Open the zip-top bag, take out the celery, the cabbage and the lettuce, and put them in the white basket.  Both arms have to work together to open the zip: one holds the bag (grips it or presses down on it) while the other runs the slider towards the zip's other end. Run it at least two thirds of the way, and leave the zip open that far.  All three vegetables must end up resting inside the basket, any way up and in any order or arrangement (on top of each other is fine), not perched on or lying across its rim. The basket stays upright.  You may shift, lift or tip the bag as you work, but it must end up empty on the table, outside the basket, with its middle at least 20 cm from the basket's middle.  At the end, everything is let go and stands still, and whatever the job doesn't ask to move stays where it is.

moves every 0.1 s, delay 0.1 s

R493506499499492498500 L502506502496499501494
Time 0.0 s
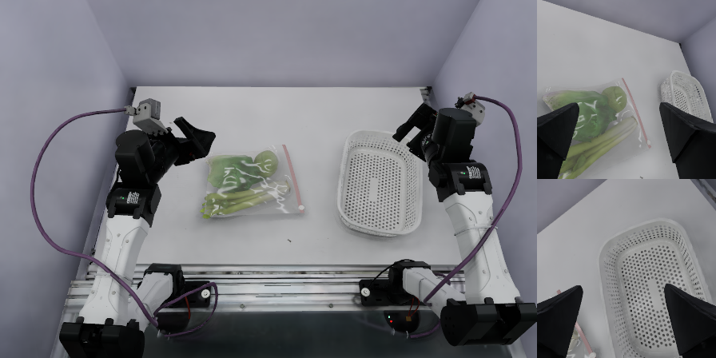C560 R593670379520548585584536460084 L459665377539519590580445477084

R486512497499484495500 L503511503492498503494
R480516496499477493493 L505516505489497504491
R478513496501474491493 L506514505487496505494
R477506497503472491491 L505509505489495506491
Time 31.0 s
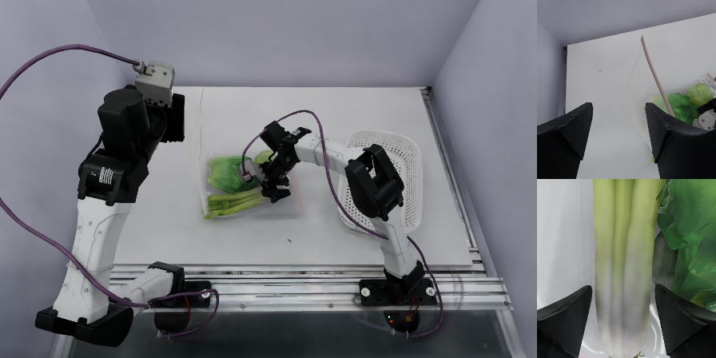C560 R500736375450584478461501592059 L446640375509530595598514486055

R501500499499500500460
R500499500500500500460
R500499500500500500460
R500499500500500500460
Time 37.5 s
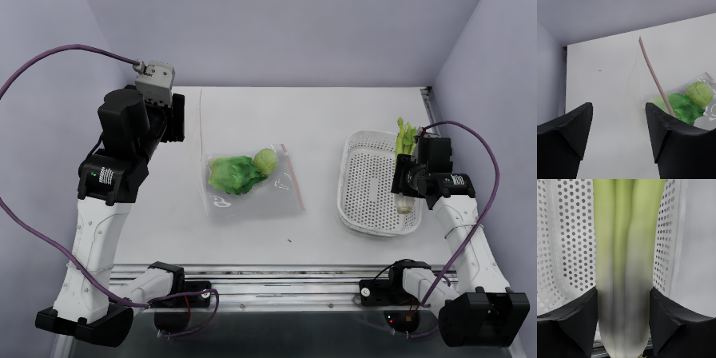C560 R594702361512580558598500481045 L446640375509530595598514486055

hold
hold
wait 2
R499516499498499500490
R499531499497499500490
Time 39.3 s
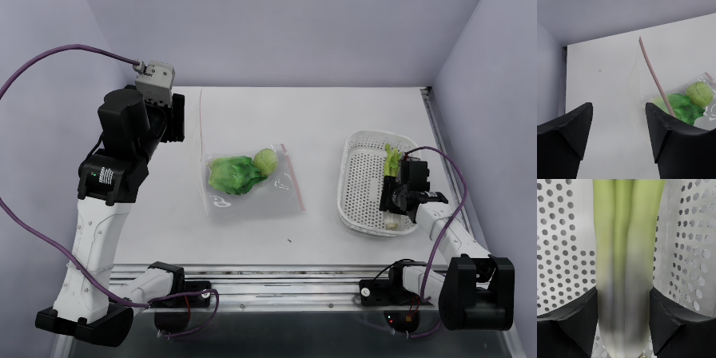C560 R594731361512584553598499481045 L446640375509530595598514486055

R498511502
R499511502
R499511502
R499510501
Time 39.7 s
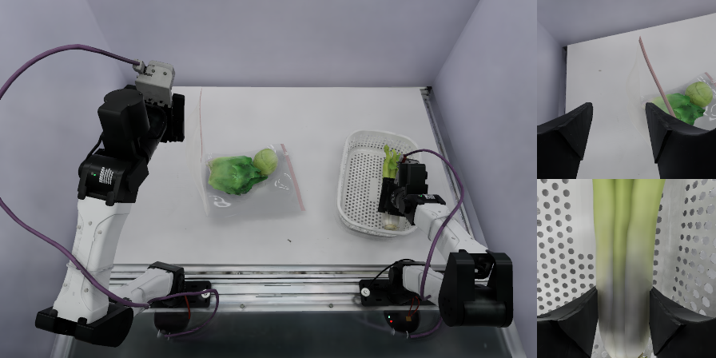C560 R594734361512584553598499481045 L446640375509530595598514486055

R498507501
R499504501
R499502501
R499502500
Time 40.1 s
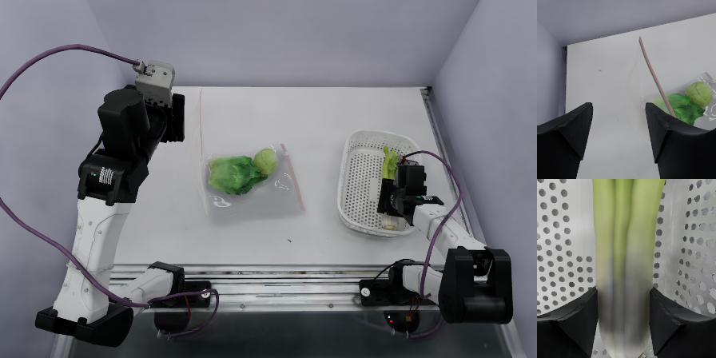C560 R594735361512584554598499481045 L446640375509530595598514486055

R499503499
R498503499
R498502499
hold
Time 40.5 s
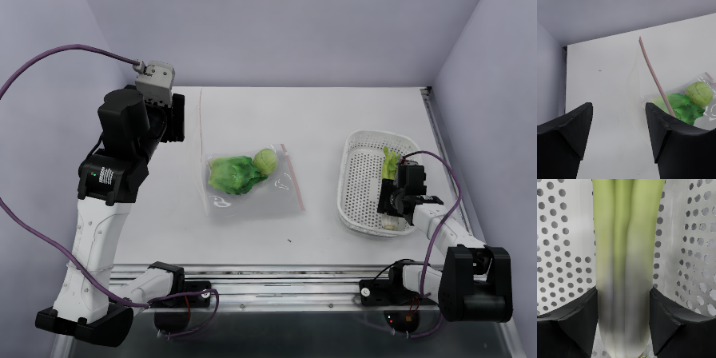C560 R594736361512584553598499480045 L446640375509530595598514486055

hold
hold
hold
hold
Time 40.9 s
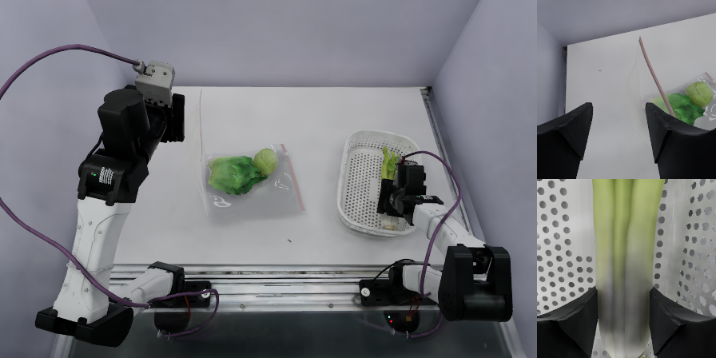C560 R594736361511584553598499481045 L446640375509530595598514486055

R500499500500500500516
R500499500500500500516
R500499500500500500515
hold
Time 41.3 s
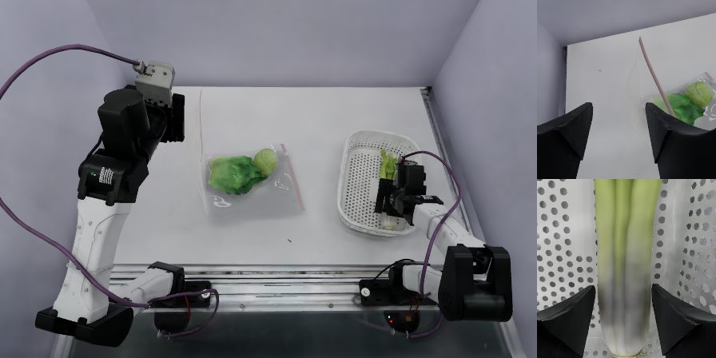C560 R594736361511584553598499481059 L446640375509530595598514486055

hold
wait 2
R499487492
R497474484
R496456480
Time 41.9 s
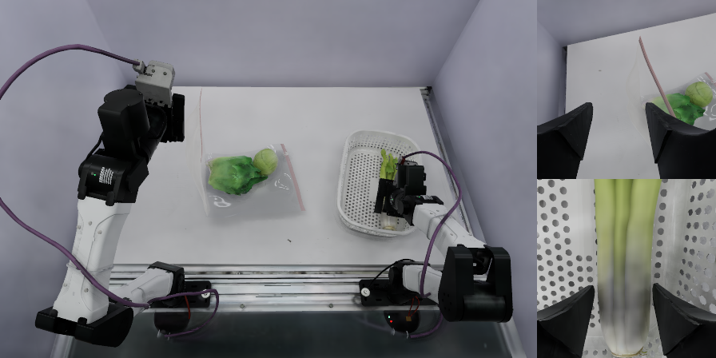C560 R594735360511584553598499481060 L446640375509530595598514486055

R496442480
R494443484
R492452483495500501500
R485468486493492501500
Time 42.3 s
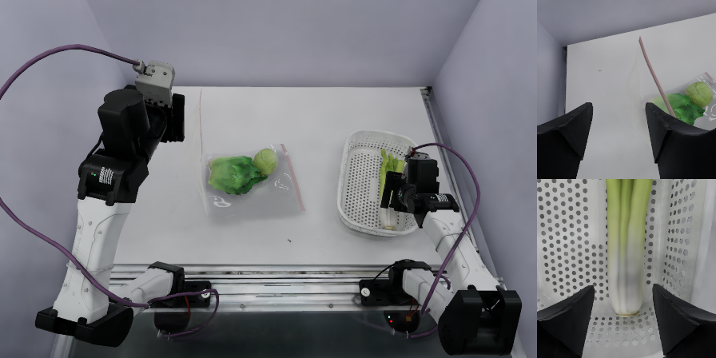C560 R593718359510581558598501482060 L446640375509530595598514486055

R480476492493485500500
R471484502496479500500
R464490511497474500500
R461495516498472501506
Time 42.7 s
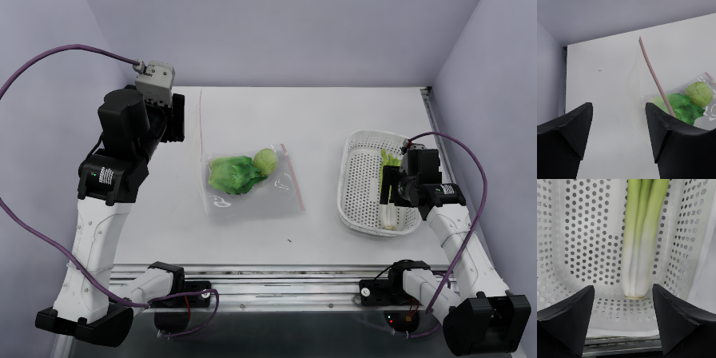C560 R587710358503583556600501494060 L446640375509530595598514486055

R462495520500472501506
R462492524503472502506
R460490528505471502500
R459489529506470503500
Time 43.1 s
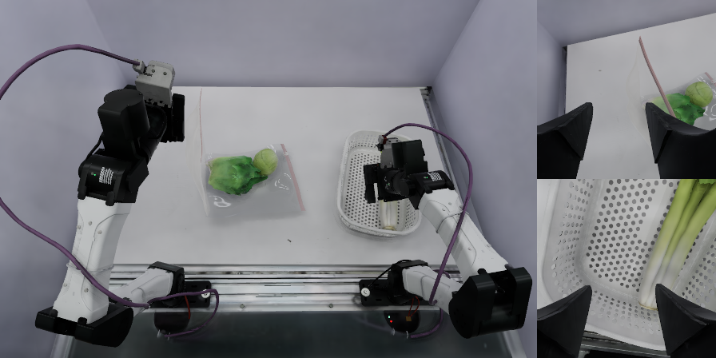C560 R577712362489585551598502519066 L446640375509530595598514486055

R458489530506470503500
R457489529506470503500
R457488529506469504500
R456488528506469504506
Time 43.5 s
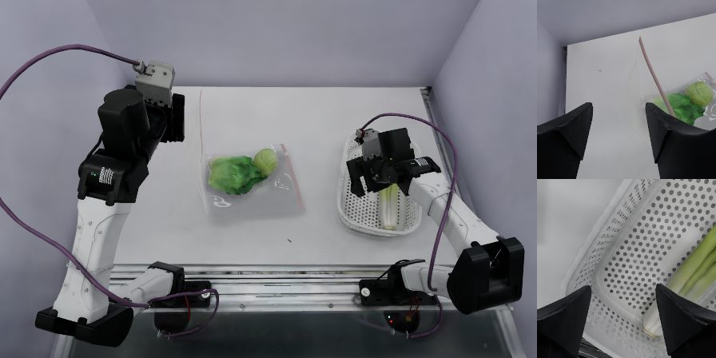C560 R567711369474584547590503544066 L446640375509530595598514486055

R457489527506469504506
R456490525505469504513
R455490524505468504509
R455491524505468504506
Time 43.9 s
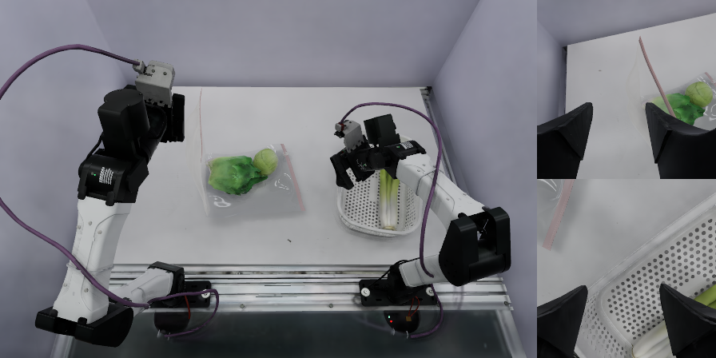C560 R557711377460583540575504567077 L446640375509530595598514486055

R456491522504468504500
R455493520503468504500
R454495518502468504500
R453499516501468504500
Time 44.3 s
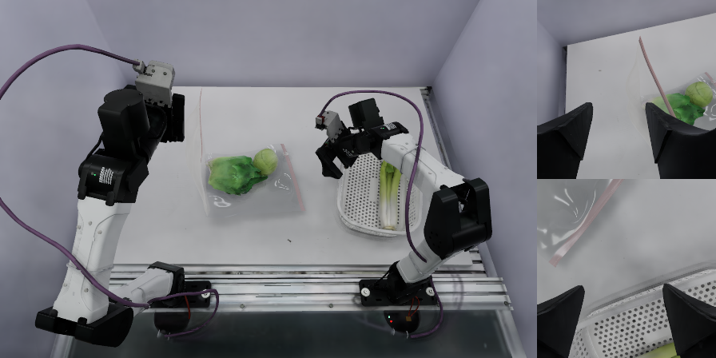C560 R545710387449580531554502584081 L446640375509530595598514486055

R453502514500468503500
R454505513499469503500
R455507512499469503500
R457511510498471503500
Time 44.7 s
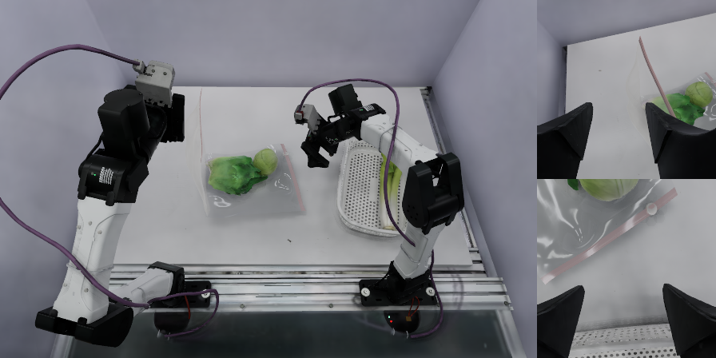C560 R532711396441579518529500596081 L446640375509530595598514486055

R461513506498474503500
R467512501497478502500
R472509497497481502500
R476505496497484502500
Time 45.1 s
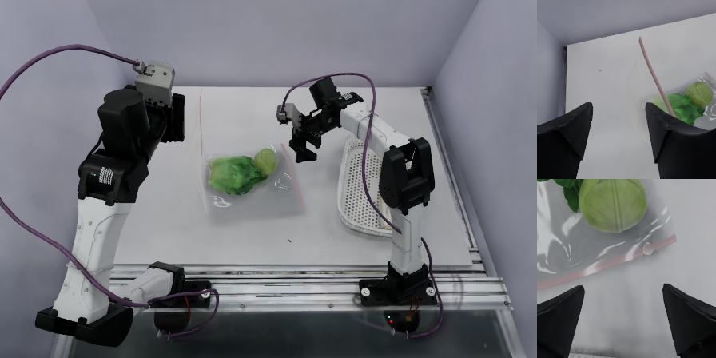C560 R522716403438578506507499600081 L446640375509530595598514486055

R479504496496487503500
R482505494496489502500
R484505492495490502500
R485505491495491502500
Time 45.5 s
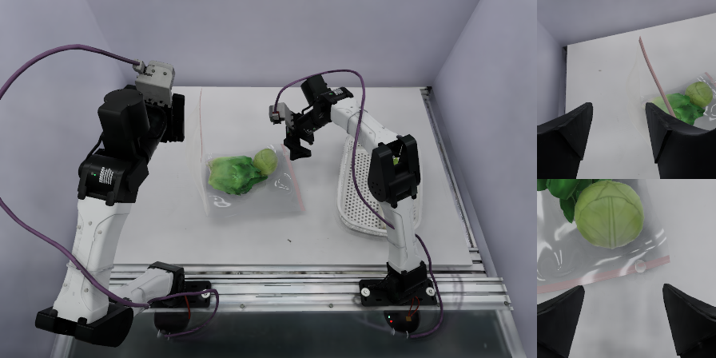C560 R517717406437578501498497600081 L446640375509530595598514486055

R485503491495492502500
R486503491495492502500
R486503491495493502500
R488502490495494502500
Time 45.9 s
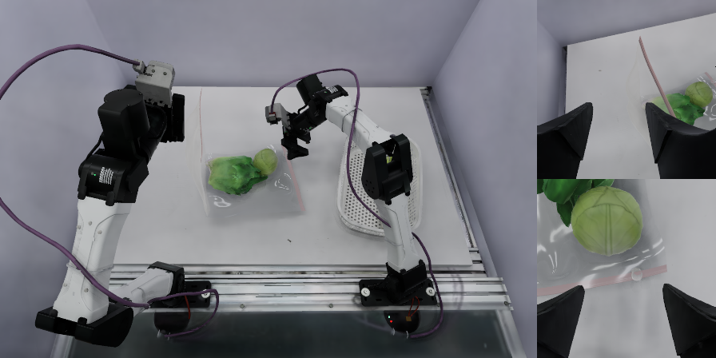C560 R515719408438578498493497600081 L446640375509530595598514486055

R491502488495495502500
R492500487495496502500
R492499488495496502500
R492499488495496502500
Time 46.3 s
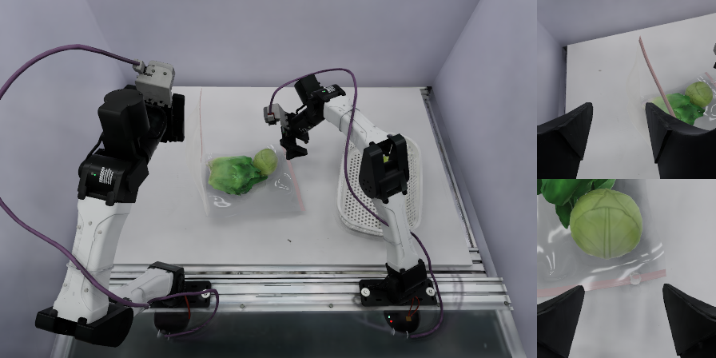C560 R514719408438578496491497600081 L446640375509530595598514486055

R492499488495496502500
R494500489496497502500
R496501491496498501500
R499501496
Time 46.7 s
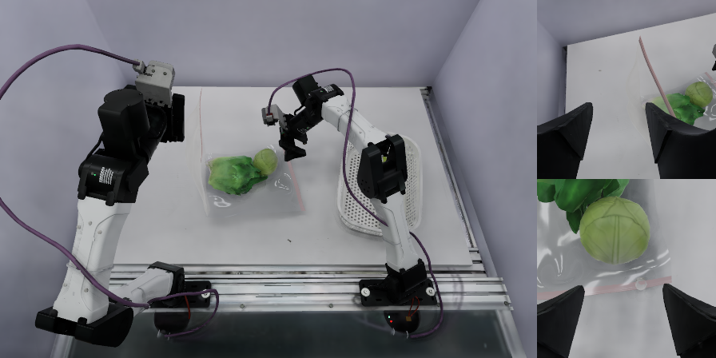C560 R512719406437577492488500599081 L446640375509530595598514486055

hold
hold
R501499502
R501499503
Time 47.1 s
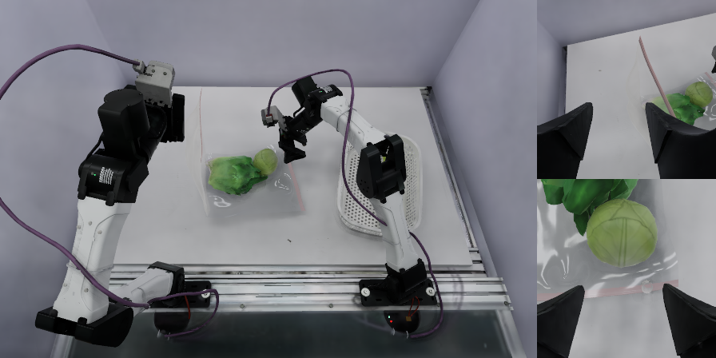C560 R512720404437577490487503599081 L446640375509530595598514486055

R500499502
R501499502
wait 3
R492507499501498499500
R484516497502496498500
R479523496502495497500
R475528494502494496500
R477527496502496496500
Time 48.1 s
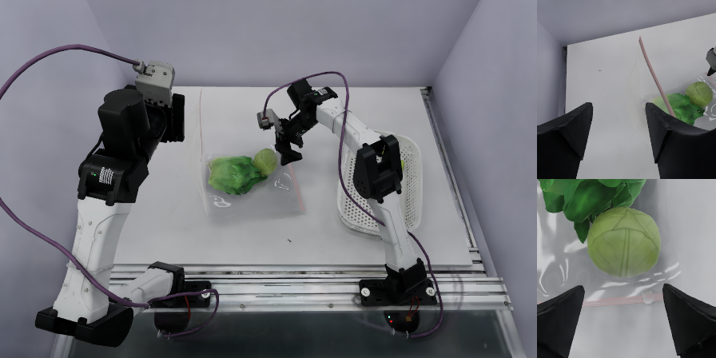C560 R508723403437577487484503599081 L446640375509530595598514486055

R482523501503498497500
R487518504504500498500
R489517504503501498500
R493513503502501498500
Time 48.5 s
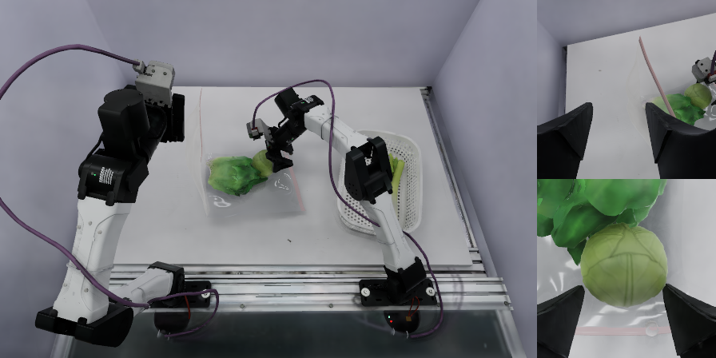C560 R502729401438577485479502598081 L446640375509530595598514486055

R497512502501502497500
R500510503501502497500
R501508503501502497500
R502508503501502497500
